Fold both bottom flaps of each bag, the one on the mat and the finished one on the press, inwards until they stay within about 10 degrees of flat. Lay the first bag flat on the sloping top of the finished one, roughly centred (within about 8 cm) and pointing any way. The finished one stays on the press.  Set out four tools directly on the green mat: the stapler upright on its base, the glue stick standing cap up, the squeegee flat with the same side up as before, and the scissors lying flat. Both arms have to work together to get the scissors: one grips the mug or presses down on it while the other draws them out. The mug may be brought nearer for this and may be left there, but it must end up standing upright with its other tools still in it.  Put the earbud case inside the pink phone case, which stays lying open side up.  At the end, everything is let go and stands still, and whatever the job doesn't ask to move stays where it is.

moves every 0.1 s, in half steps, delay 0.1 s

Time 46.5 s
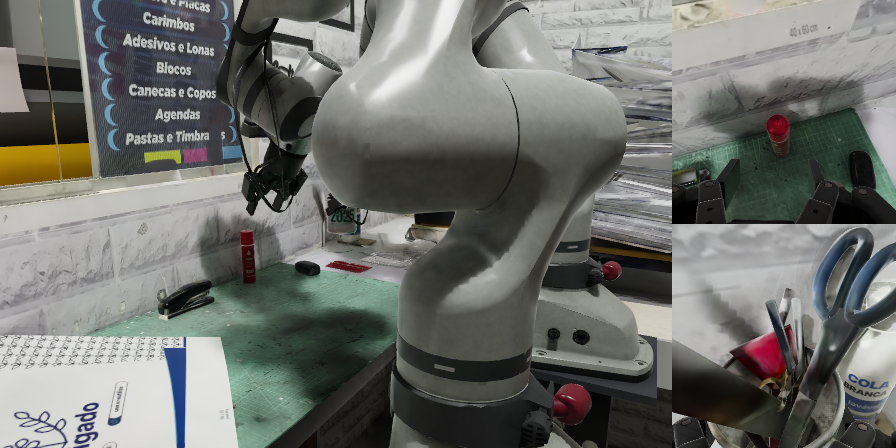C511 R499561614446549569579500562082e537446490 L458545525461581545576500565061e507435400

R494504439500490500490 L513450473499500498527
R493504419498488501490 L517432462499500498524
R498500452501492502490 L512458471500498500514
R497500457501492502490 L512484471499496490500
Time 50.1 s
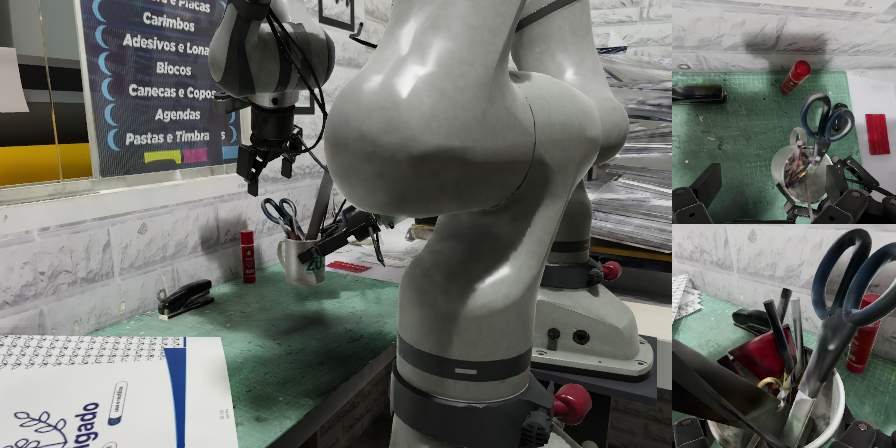C511 R477565509412548498498500600082e553425463 L466530499489591541561474575088e515422376

R489514462500488500490
R485520452500488500490
R488518468499492498490
R491516481
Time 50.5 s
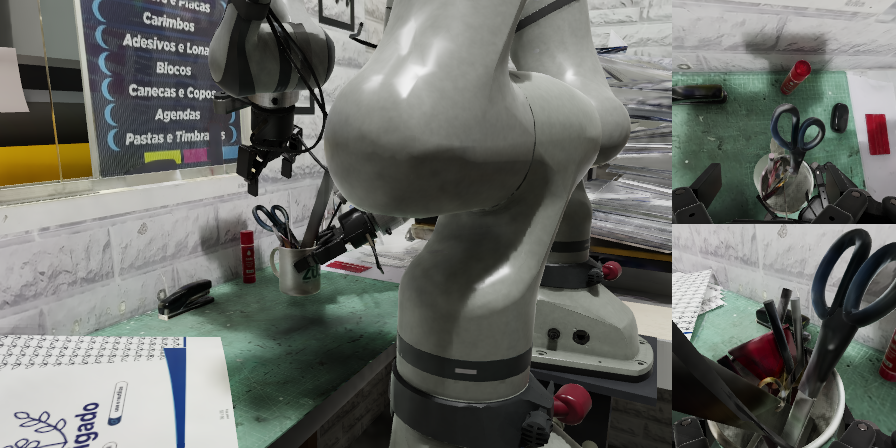C511 R475567500413548492490500600082e550426462 L466530499489591541561474575088e515422376

R494516487500498500490
R494520487
R495516488500498500490e465514480
R496508495e475510480
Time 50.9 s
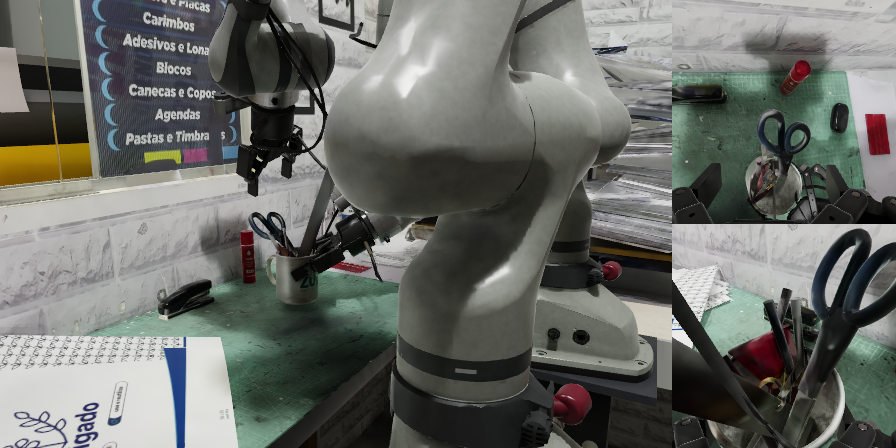C511 R474570497413548490489500599082e546428461 L466530499489591541561474575088e515422376

R497510497
R498512501
R500514503
R498514501
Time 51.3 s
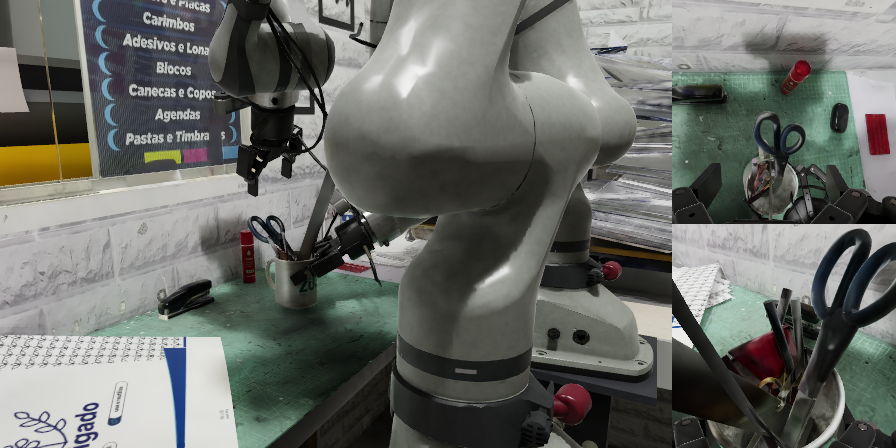C511 R474572496413548490489500599082e542429458 L466530499489591541561474575088e515422376

R498512501e469516479
R498506504e476512481
R498504501
hold
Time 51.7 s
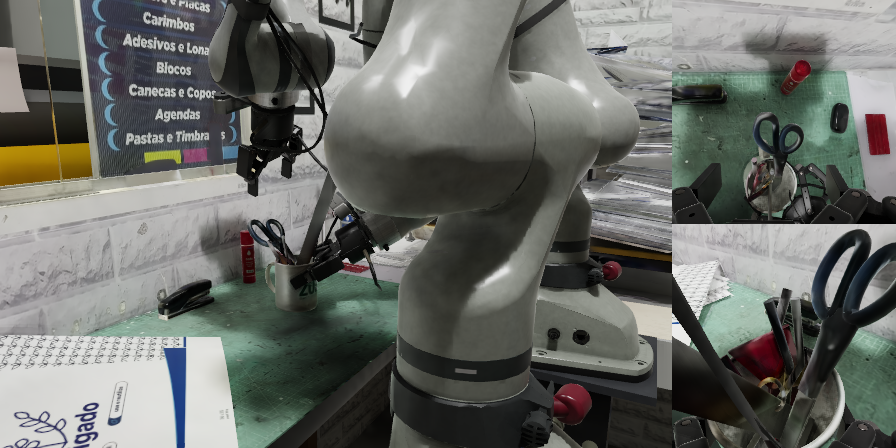C511 R474574496413548490488500599082e538432456 L466530499489591541561474575088e515422376

R501502504
hold
hold
hold
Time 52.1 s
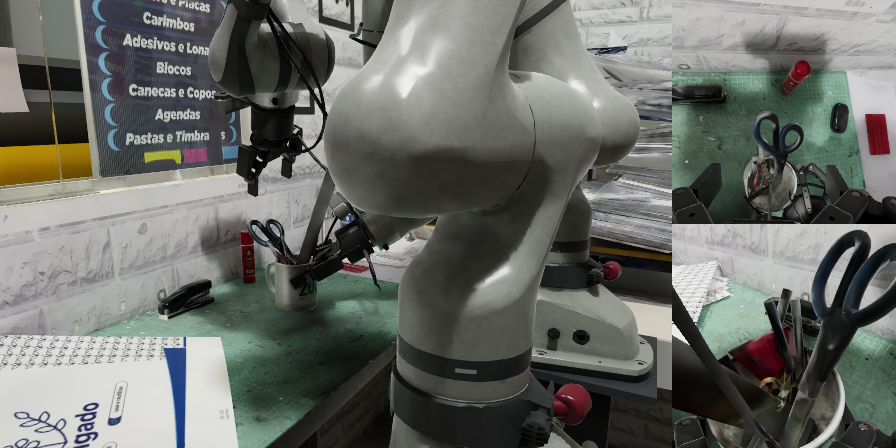C511 R474574497413548490489500599082e538432456 L466530499489591541561474575088e514423377

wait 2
R502504499 L495526512498504494500
R502506499 L490554525496506490500
R502506499 L485572534495508485500
R502506499e478512477 L490544525498506491500
R502508499e475514471 L497534521499504493500
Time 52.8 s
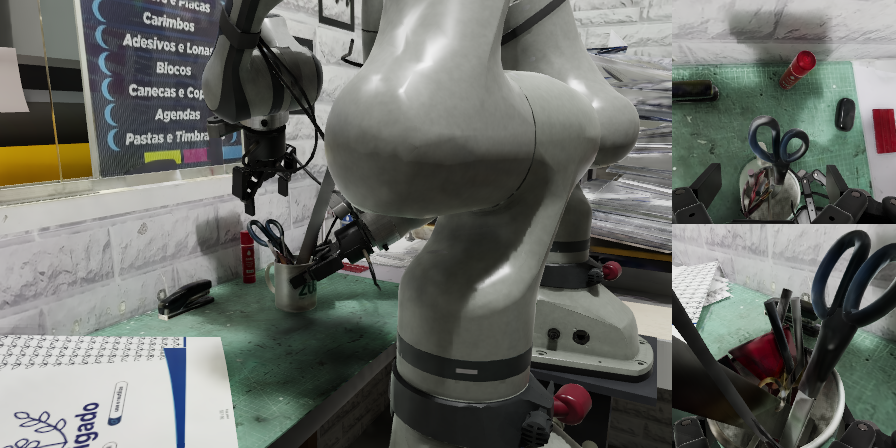C511 R474574497413548490488500599082e537432456 L464541504496592539562472574088e508426385

R502508499 L500544521498504494500
R504506499 L497548521498504494500
R500500500500500500490 L500500500500500500500
L500500500500500500500
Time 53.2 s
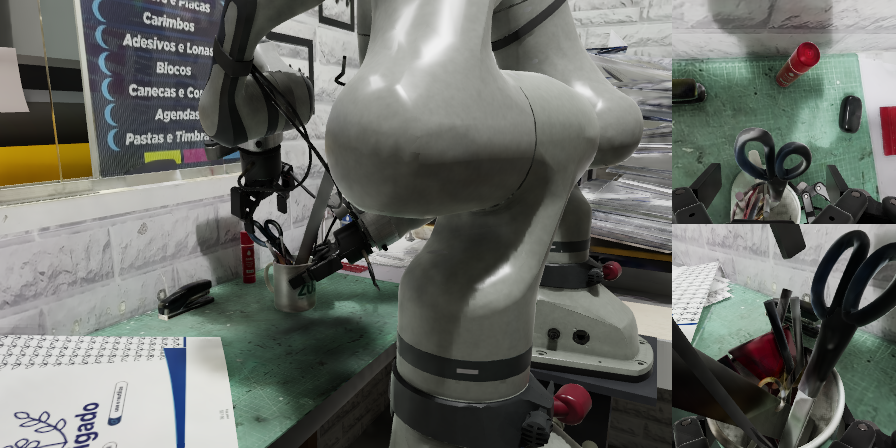C511 R473574496413547489488500599082e535433453 L463550508500593538562471573088e503431391

L503504497
L497528508
L497506505
L502488496
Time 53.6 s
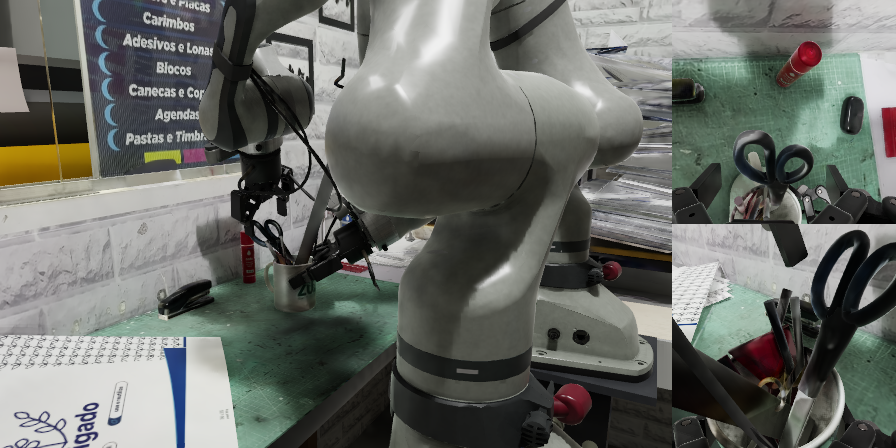C511 R473574497413547489488500599082e535433453 L463551508500593537562471573088e502431392

L503494495
hold
hold
hold
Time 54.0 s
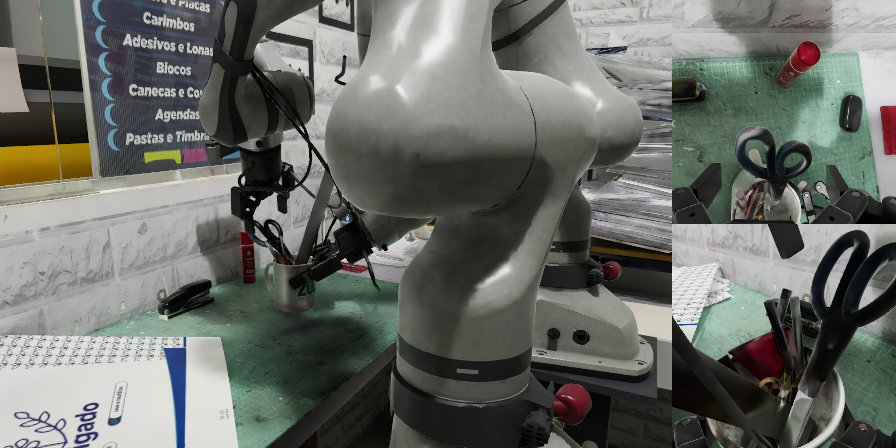C511 R473574496413547489488500599082e535433453 L463550507500593537562471573088e503431392

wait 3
L497516508
L493530517
L493534519
L493522514
L497506505
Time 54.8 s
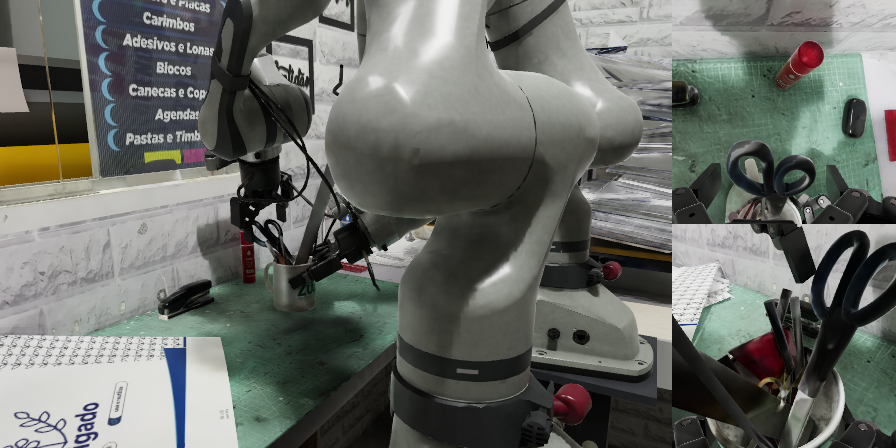C511 R473574496412547489488500599082e535433453 L462555510500593538562470573088e500434395

L497504503
L498504501
hold
L500500500500500500460
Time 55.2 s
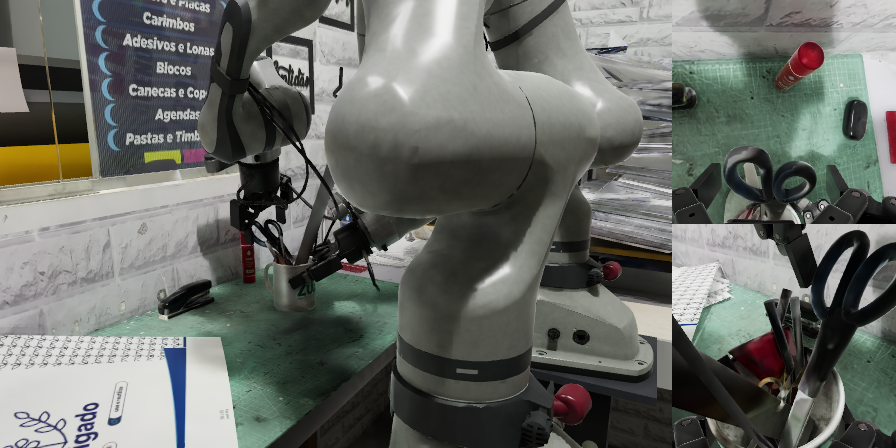C511 R473574497412547489488500599082e535433453 L462556511500593538562470573088e500435396

L500500500499500498460
L500500500499500498460
L500500500500500500460
L488490505500500500460
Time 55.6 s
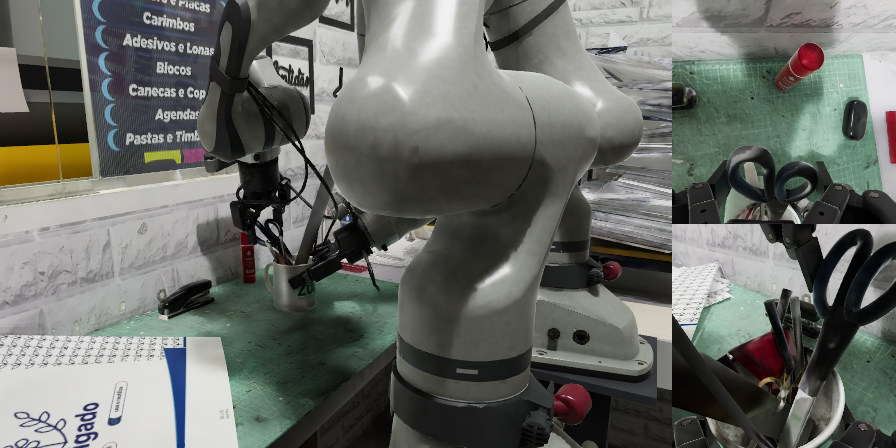C511 R473574497412547490488500599082e535433453 L462556511501593537562470573071e500435396

L475476511500500500460
L465464515500500500460
L466466513
L471470512
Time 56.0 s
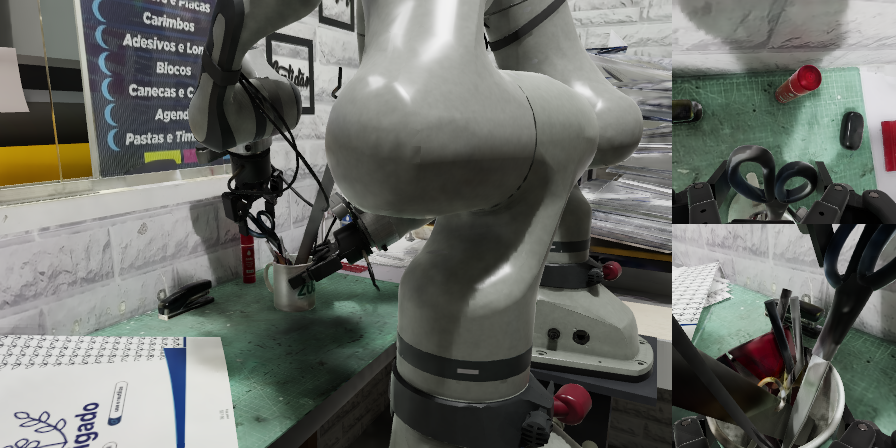C511 R473574497412547490488500599082e535433453 L457551513500593538562470573071e499435395

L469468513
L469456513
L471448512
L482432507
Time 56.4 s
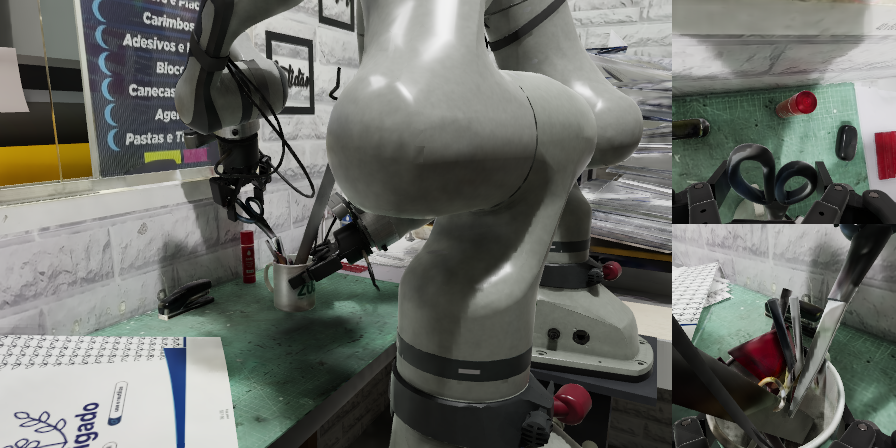C511 R473574497412547490488500599082e535433453 L451544516500593538562470573071e498434395

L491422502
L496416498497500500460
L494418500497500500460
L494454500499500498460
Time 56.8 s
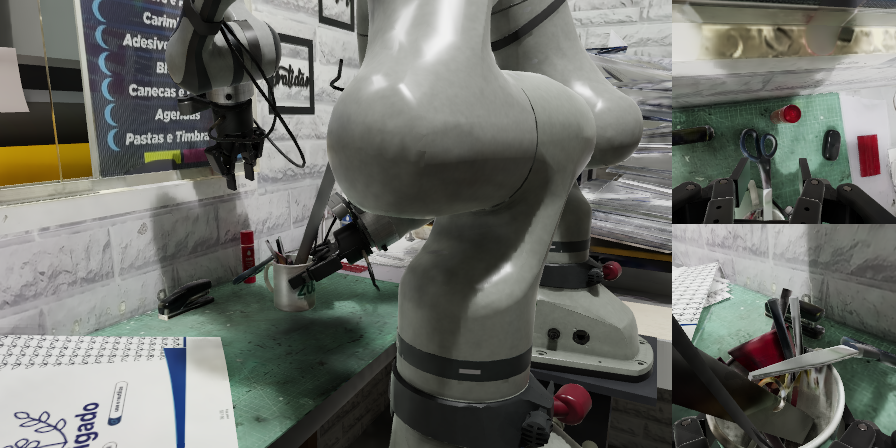C511 R473574497412547490488500599082e535433453 L449527517500593538562471573040e500432392

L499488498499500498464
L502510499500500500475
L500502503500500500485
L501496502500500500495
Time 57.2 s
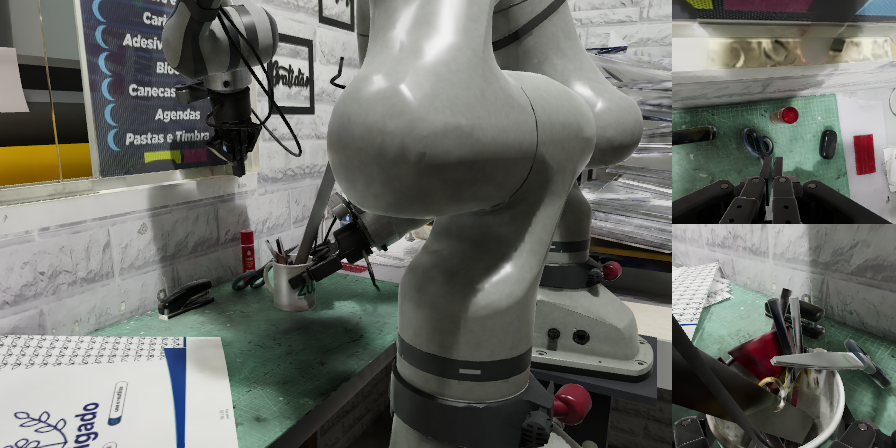C511 R473574497412547490488500599082e535433453 L449524517500593537562471573002e501431391

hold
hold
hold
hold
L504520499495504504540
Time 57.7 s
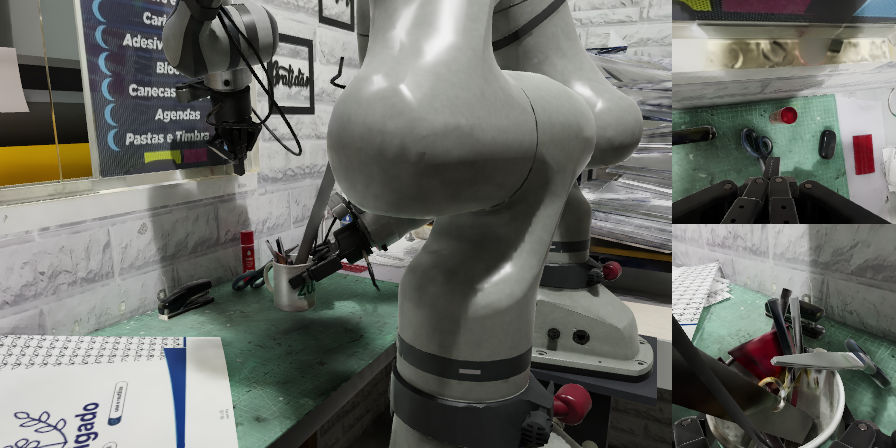C511 R473574497412547490488500599082e535433453 L449524517500593537562471573000e501431391

L508542501491506508540
L511556506489506509540
L508554509489504509540
L505548506489506509540
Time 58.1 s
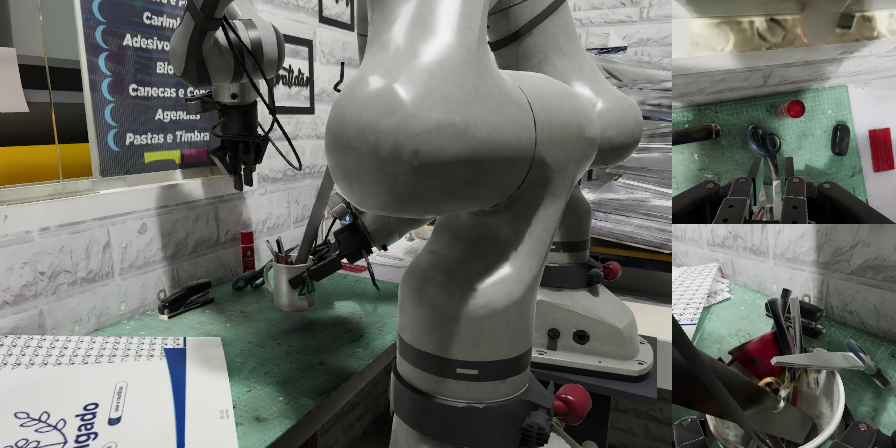C511 R473574497412547490488500599082e535433453 L451532517497595531566478572027e500433394

L507548508489506509540
L509552508489506509540
L507554508489506509537
L507556508489506509527
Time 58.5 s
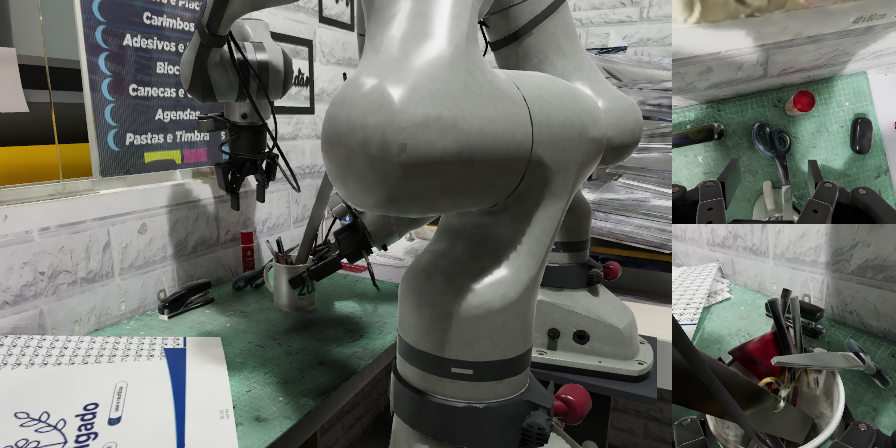C511 R473574497412547490488500599082e535433453 L453543517492597523570489570065e500437399

L504560507491506511517
L504568507491506511508
L502568509491506508500
L499554508492504507500
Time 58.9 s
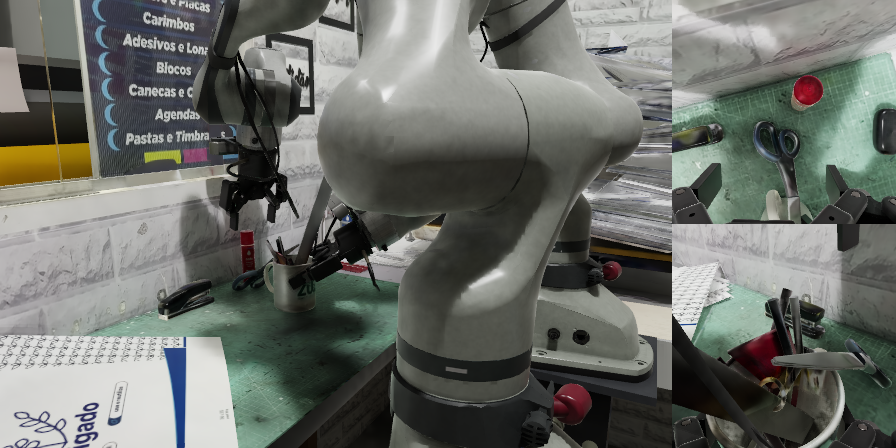C511 R473574497412547490488500599082e535433453 L454556518487598516574499567087e500442406

L497542508495502507500
L498534504495502507500
L500534506495502504500
L498528507
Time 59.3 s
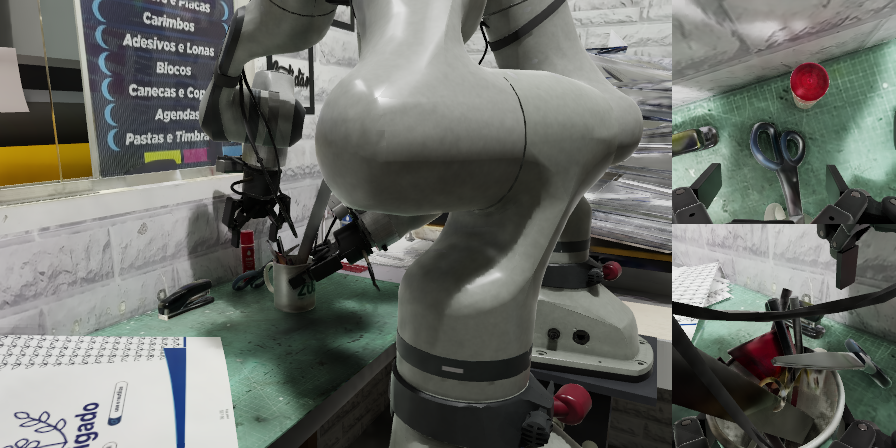C511 R473574497412547490488500599082e535433453 L454565518483598512576505565087e499447410

L497522505497502503500
L497516503
L501516504
L500516503498502501500
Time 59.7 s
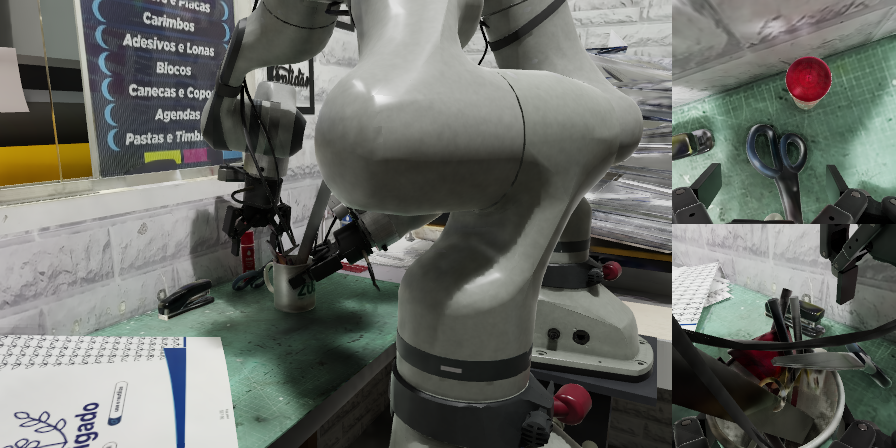C511 R473574497412547490488500599082e535433453 L454569519482598510576507564087e499450413

L498516504
L500516506500502503500
L500510506
L500504503
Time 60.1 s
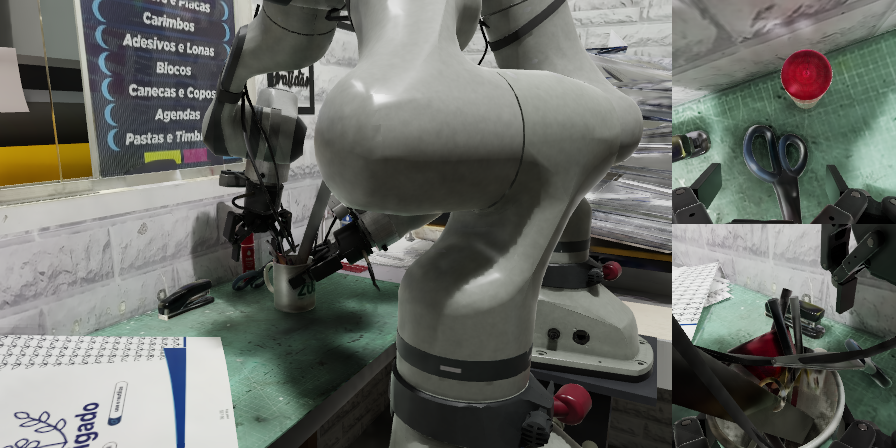C511 R473574497412547490488500599082e535433453 L454572519482598510577508564087e499451414

hold
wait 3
L494522505497500503500
L487546509494500505500
L484560512493500504500
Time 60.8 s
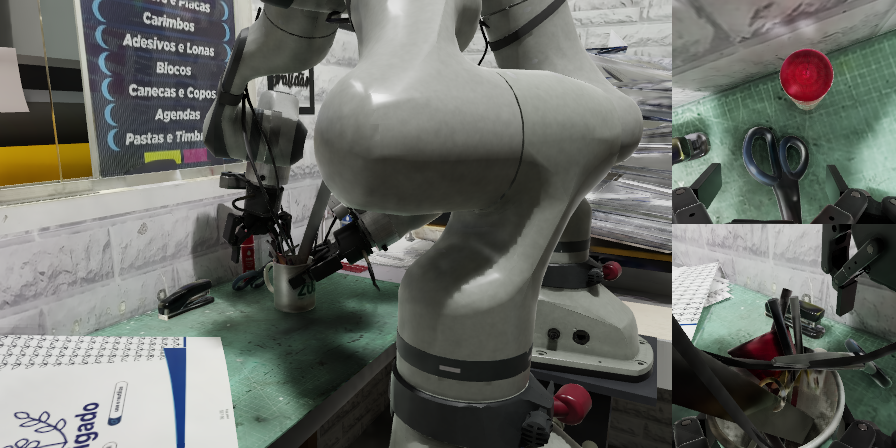C511 R473574497412547490488500599082e535433453 L453575519480598509577510563087e499453415

L486552512
L488532505
L491524502
L495520504
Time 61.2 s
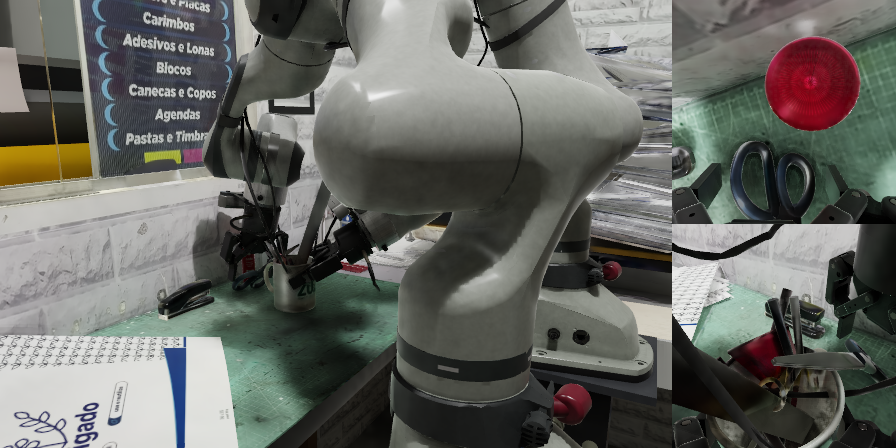C511 R473574497412547490488500599082e535433453 L451584520479598506576512563087e498460420

L495518504
L497510503
L497508503
L497504503
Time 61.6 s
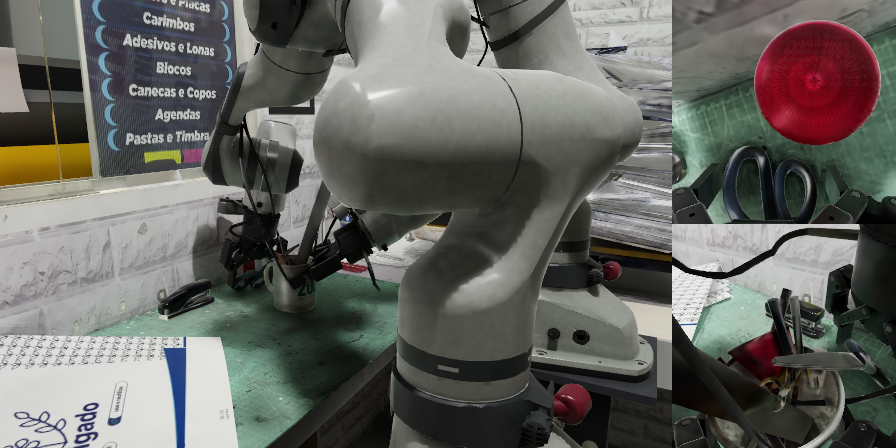C511 R473574497412547490488500599082e535433453 L450587521479598506577512563087e497462421

hold
L500502500500502500460
L498502501500502500460
L500502500500500500460
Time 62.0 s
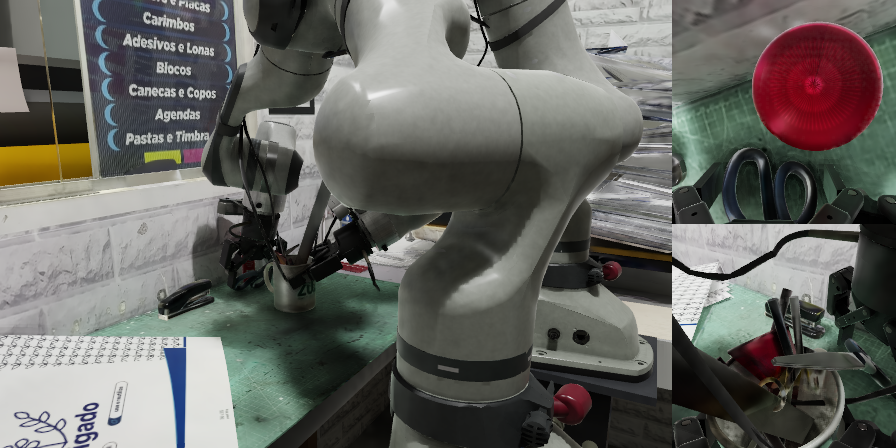C511 R473574497412547490488500599082e535433453 L450587521479598506577513563079e497463421

L500502500500500500460
L500502500500500500460
L500502500500500500460
L500484500500500500460
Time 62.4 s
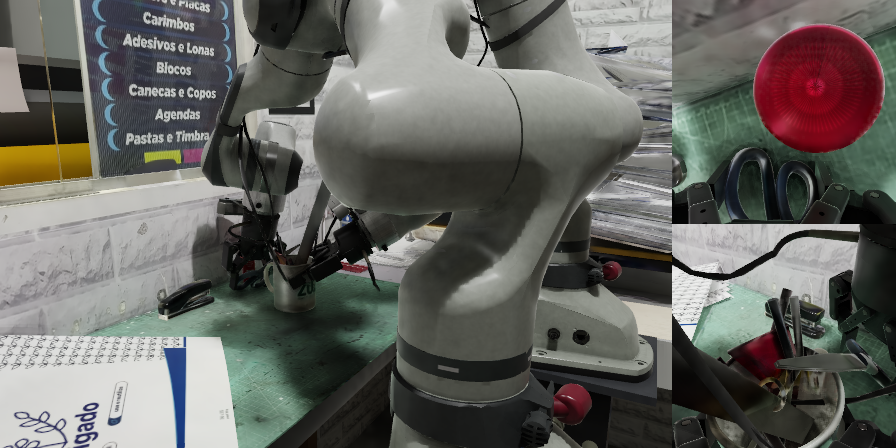C511 R473574497412547490488500599082e535433453 L450587521479598506577513563072e497462421

L502466499
L500442494
L498432486
L496430483
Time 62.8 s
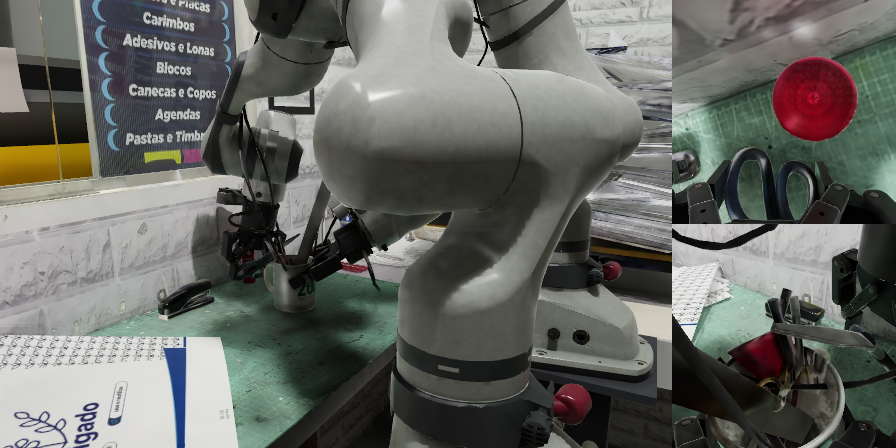C511 R473574497412547490488500599082e535433453 L450580521478597507577513563072e498459419

L496432480
L499458487
L503484492
L504506499
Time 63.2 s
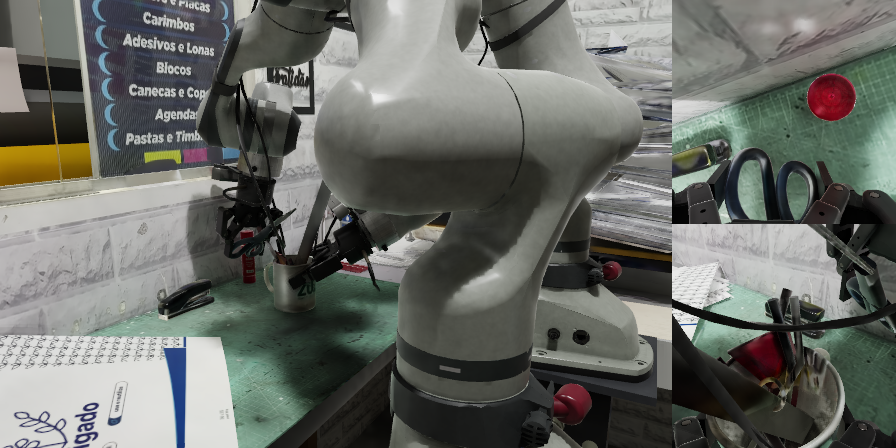C511 R473574497412547490488500599082e535433453 L449569518478597506577513563072e499452414

hold
L500494500
L500494500
hold
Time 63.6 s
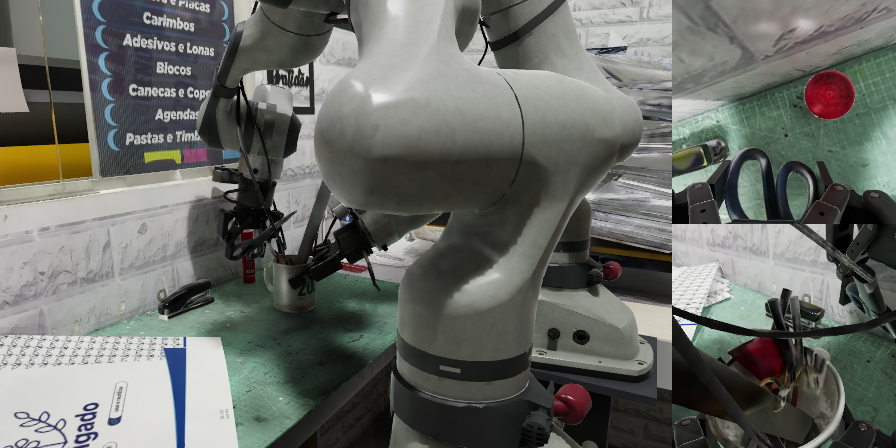C511 R473574497412547490488500599082e535433453 L449570518479597507577513563072e499452415

hold
hold
hold
R500500500500500500514 L486488475503506500490
R500500500500500500506 L474476451507510499490
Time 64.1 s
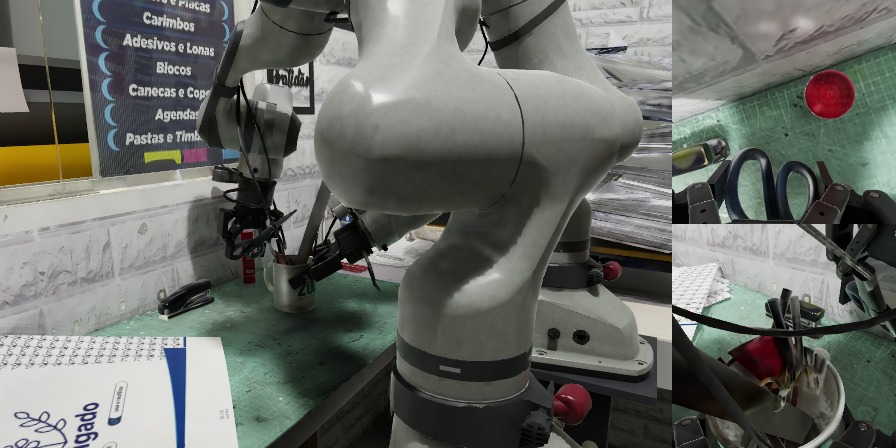C511 R473574497412547490488500599082e535433453 L449570518479598507577513562072e499451413

R500500500500500500506 L465468435511510498490
Re486510475 L479480455507508499490
Re480512467 L489490459511512501490
L489490454517516501490
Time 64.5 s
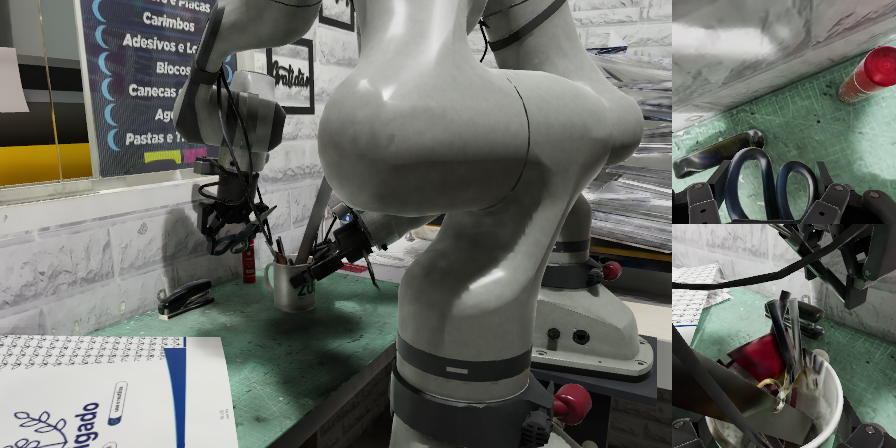C511 R473573497412547489488500599088e535433452 L443564507480597513581509557072e497442404

L476486433520516501490
R526490509 L484494432524520503490
R552486505e505496485 L504508446529526506490
R568472505e524482482 L512520453529524506490
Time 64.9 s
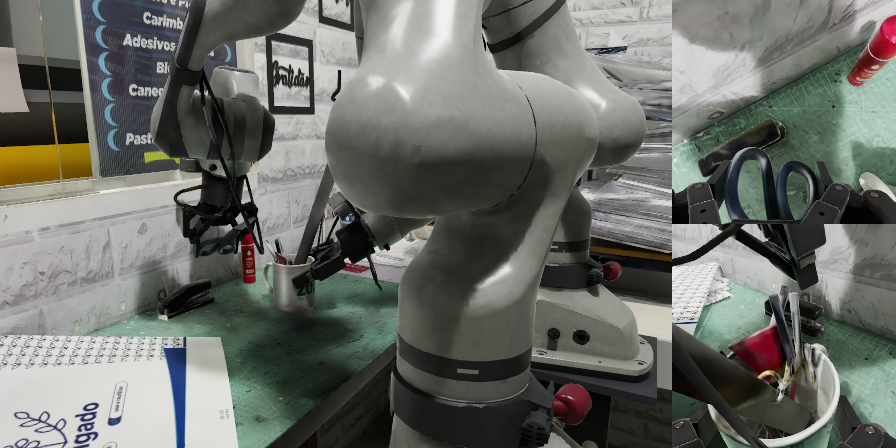C511 R476573497413547490489500599088e535434450 L439563496480593530589504546072e495436394

R562462504 L505520456525520505490
R549462505 L506512476520516504490
R542462530501508489489 L514524483522516504490
R535466546500514479489e568466459 L518538481526518506490
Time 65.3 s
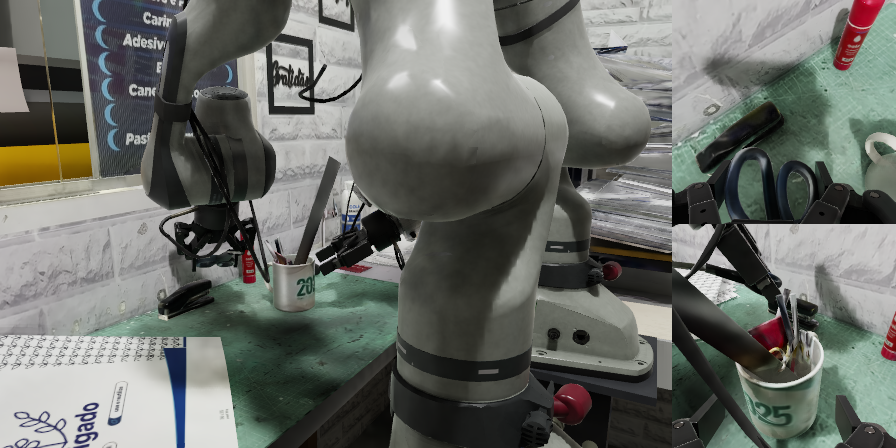C511 R488567500413548491490500599087e543429450 L440566488482586547594501534072e488436388

R518472540499512480492e526490430 L519538489524514503490
R508474543500510479500 L516546491525514505490
R512478556499516472500 L525550502525516507490
R502476548500514479500 L524546500522512504490
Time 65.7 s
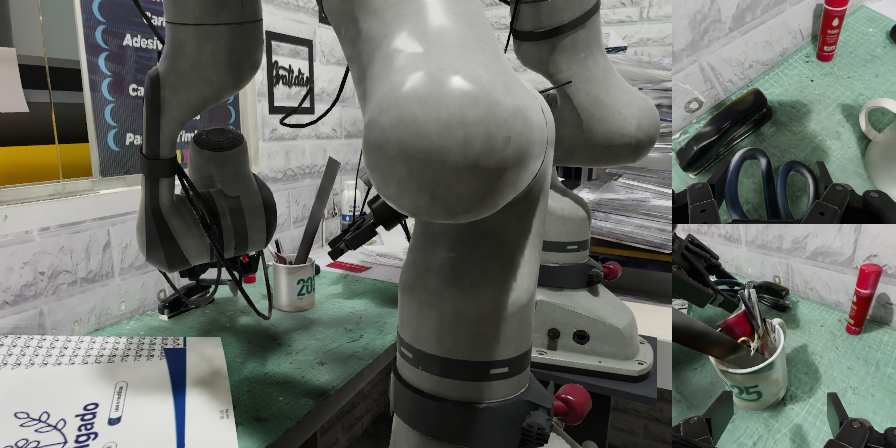C511 R494563510421562499500501600077e549426441 L444575485485576563597500523072e476444387

R501478547500514482500 L511542498513506502490
R513482558499518477500 L502526506504504502490
R503480553500514482500 L504518505
R497484545496512480500e491506492 L506524500
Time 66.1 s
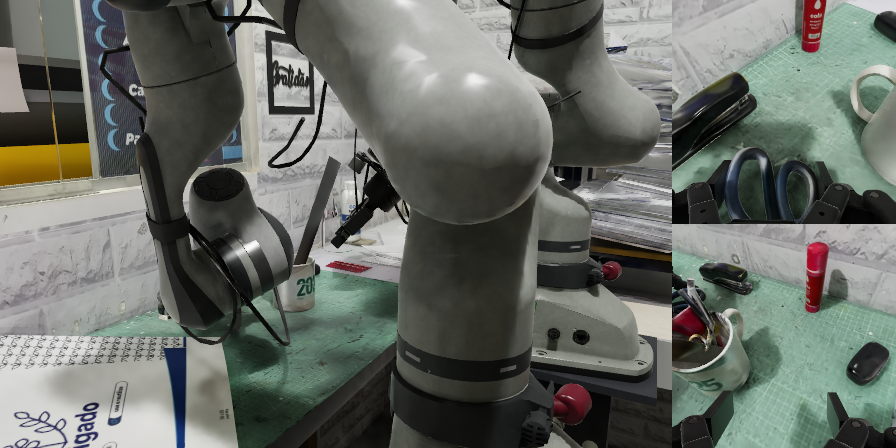C511 R496560521433574507512501599077e546428433 L447583484487571569598500518072e464455384

R510492555495518476500e485506505 L501512507e466536473
R502486551497514481500 L501508507e472530474
R497492545496512483500 L501506504
R512502550493518474500 L498504501
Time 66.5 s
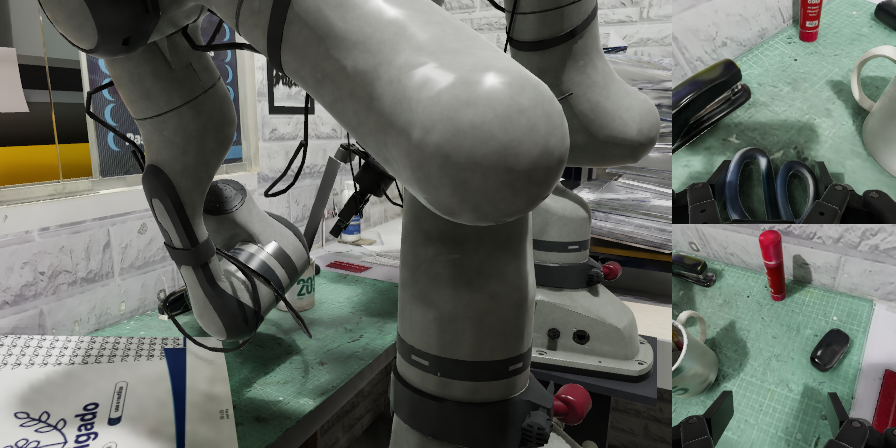C511 R498559531445583511522501598077e543430434 L447587484488571569598500518072e457462380

R502494551496514480500 L501500504
R497498548494512481500 L501500504
R509510550490516477500 L500498503
R505504549493514480500 L498498504
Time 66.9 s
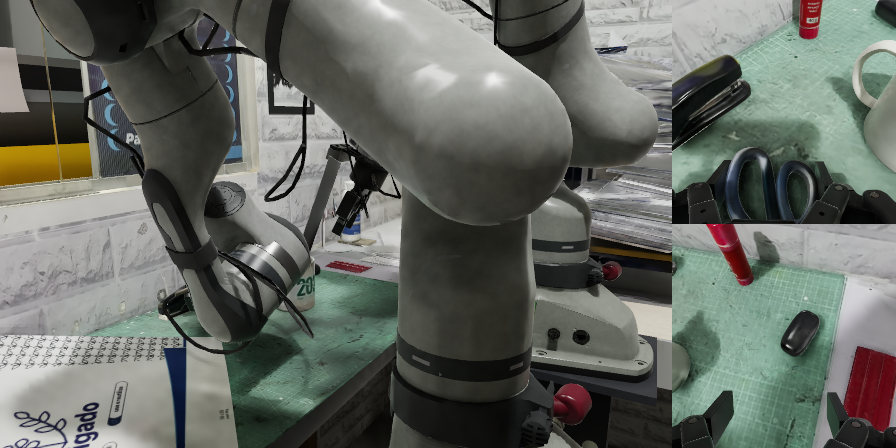C511 R501560541460591513533501594077e537433437 L447587484488571569598500518072e456463379

R500506545491514481500 L500500503504498502516
R508514549490518477500 L501500504504498502516
R504512547492514478500 L500498503503498503516
R499514548491512481500e454542535 L500500500503498503510
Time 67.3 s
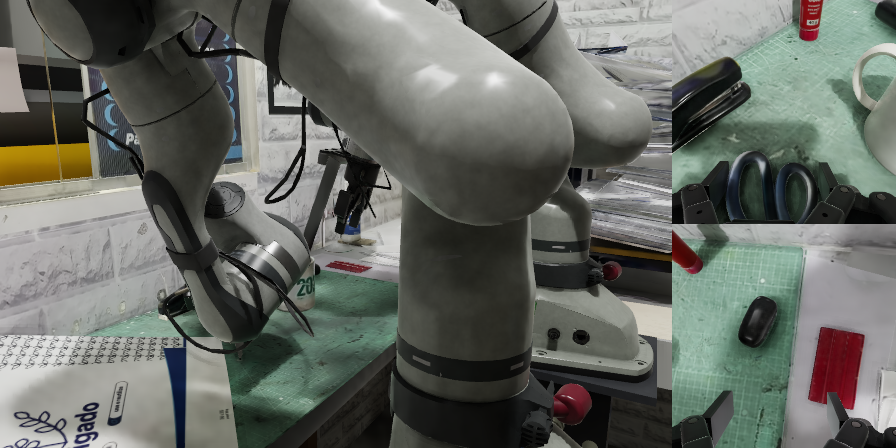C511 R504563553476597510544501590077e527440443 L447587485488571569598499518082e456464379

R504514547489516478500e460542543
R502514546489514481500
R504520550489514481500 L502480490
R506520550489518478500 L504462480
